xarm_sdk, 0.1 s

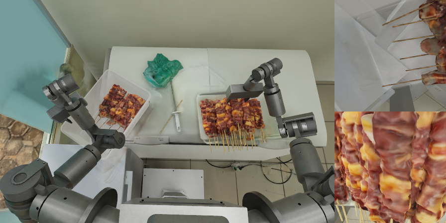R 529 -336 194, 0 1 -100, 10 -99 -1, 96. L 410 529 228, 0 0 -100, 65 -76 0, 96. Camera 72 42 1310, 32 1 -95, 2 -100 0
right.set_servo_cartesian([529.2, -336.1, 194.4, -179.7, 0.2, 5.9])
right.set_gripper_position(850)
left.set_servo_cartesian([410.3, 529.1, 228.3, -180.0, 0.2, 40.8])
left.set_gripper_position(849)

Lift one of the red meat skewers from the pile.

right.set_servo_cartesian([529.1, -336.8, 190.9, -179.6, 0.1, 5.8])
right.set_gripper_position(800)
left.set_gripper_position(843)
